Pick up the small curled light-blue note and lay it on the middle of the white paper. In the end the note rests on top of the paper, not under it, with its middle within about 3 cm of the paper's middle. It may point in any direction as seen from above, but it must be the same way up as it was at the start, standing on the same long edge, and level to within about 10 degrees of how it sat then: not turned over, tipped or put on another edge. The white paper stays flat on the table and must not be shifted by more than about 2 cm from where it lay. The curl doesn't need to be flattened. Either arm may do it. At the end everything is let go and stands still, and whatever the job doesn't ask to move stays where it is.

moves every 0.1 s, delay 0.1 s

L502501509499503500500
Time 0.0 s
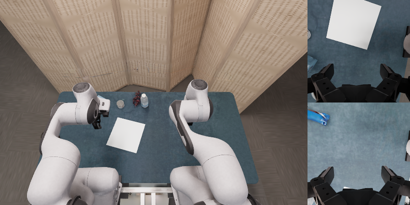C560 R562728358502600501505501400085e567646239 L435732351499600498503498400085e441644239

L505502518498505500500
L509510535496510500490
L512516544494513500490
L513525552493515500484
L513529554492517500492
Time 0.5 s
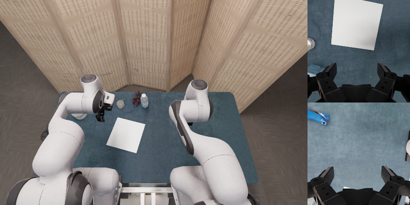C560 R562728358502600501505501400085e567646239 L439739368499600491485491402073e441640259

L513533553493518499486
L512535551493517499492
L512536550493517500486
L512537549492518500492
L513538549492518500485
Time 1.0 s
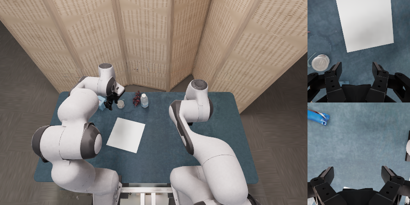C560 R562728358502600501505501400085e567646239 L445758394495598479453479414050e442645298

L512538548492517500491
L511538548493517500485
L512540548492517500492
L511538545493516500487
L510536542493515500493
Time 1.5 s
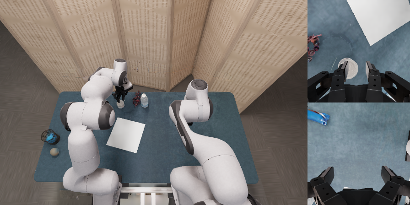C560 R562728358502600501505501400085e567646239 L451781419486594468427469439029e446667331

L509529535494513500490
L507526530495511500495
L505522522497508500495
L504519516498505500500
L502513508
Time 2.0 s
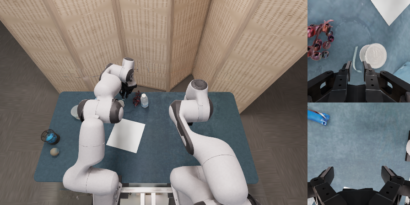C560 R562728358502600501505501400085e567646239 L454793431482592465419466453021e449685343

L502509504
L500504501
hold
hold
hold
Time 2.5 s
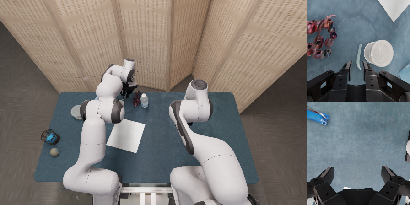C560 R562728358502600501505501400085e567646239 L454796432481592465419466453020e449689345

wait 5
L499504498
L497509496
L497512495
L497511496
L499507498
L500506499
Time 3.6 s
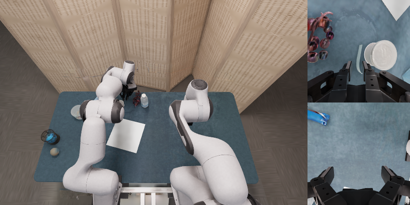C560 R562728358502600501505501400085e567646239 L453800430482592465419466453020e449689346

L500505499500501500492
L500504498500501500492
L500502499500500500482
L499501499500500500488
L499500500501500500490
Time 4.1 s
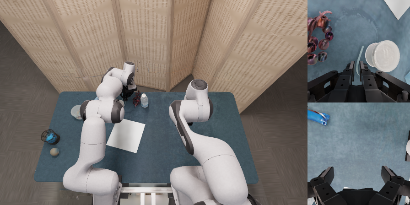C560 R562728358502600501505501400085e567646239 L453802430481592465418466454002e448690346

L500500500
hold
hold
hold
hold
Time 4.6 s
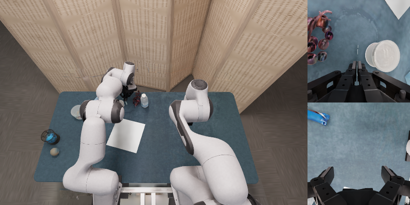C560 R562728358502600501505501400085e567646239 L453802430481592465418466454002e448689345

hold
hold
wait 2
L500491500
L501482500
L502465497
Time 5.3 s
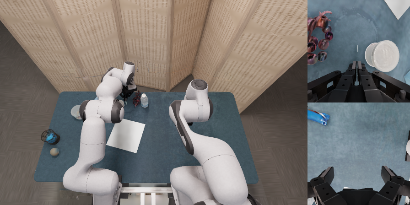C560 R562728358502600501505501400085e567646239 L453799430481592466418466454002e448687344

L503456495
L502471495
L501492498
L501508499
L501505501
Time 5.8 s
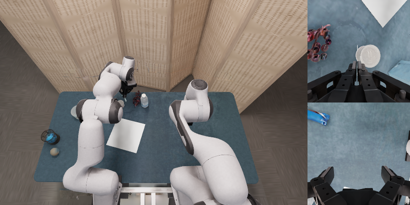C560 R562728358502600501505501400085e567646239 L453788428481592465418465454002e448680341

L501497501
L501497500
hold
hold
hold
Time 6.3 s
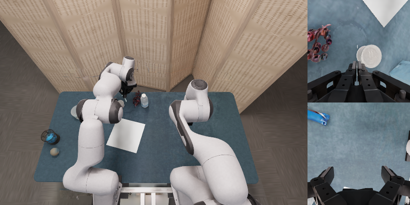C560 R562728358502600501505501400085e567646239 L454787429481592465418466454002e448678340

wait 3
L501495493
L502490485501500498498
L503488465502500496498
L503490452504500494498
L504496438504500493498
L505499435505500492498
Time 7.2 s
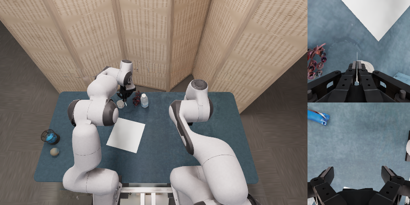C560 R562728358502600501505501400085e567646239 L456783411488594469416474453002e446664328

L505502432505500492498
L505503433505499492498
L506506433505499493498
L506509435505500493498
L505514442505500493498
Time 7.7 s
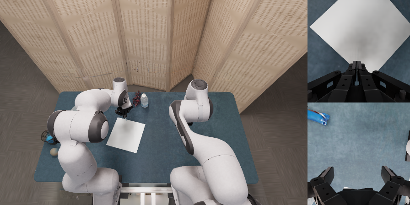C560 R562728358502600501505501400085e567646239 L460785377501597476414489451002e443647307

L504517449504500493498
L503522465503500495498
L503526475503500496498
L502525489502500497498
L500522495
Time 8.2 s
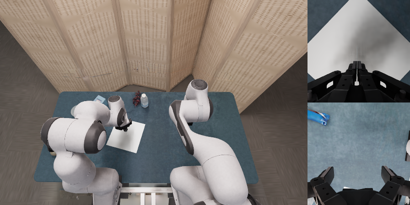C560 R562728358502600501505501400085e567646239 L462796360510598481413499451002e444644300

L499512501
L500505501
hold
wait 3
L499503499
L499505500
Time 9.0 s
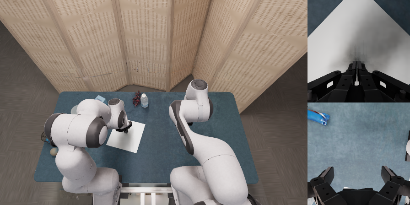C560 R562728358502600501505501400085e567646239 L462800360510598481413499451002e444645304

L500504500501500500514
L500502501
hold
L500500499500500500494
L500500499500500500490
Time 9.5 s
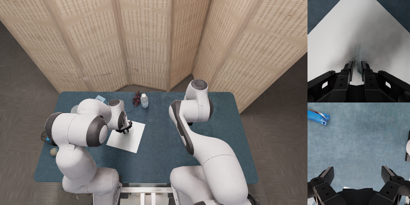C560 R562728358502600501505501400085e567646239 L462801360510598482413500451014e444646305

L500500499500500500492
hold
hold
hold
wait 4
L500500500500500500514
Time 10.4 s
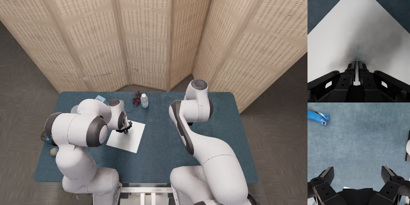C560 R562728358502600501505501400085e567646239 L462801360510598482413500451007e444646305

L500500500500500500505
hold
L500500500500500500494
hold
hold
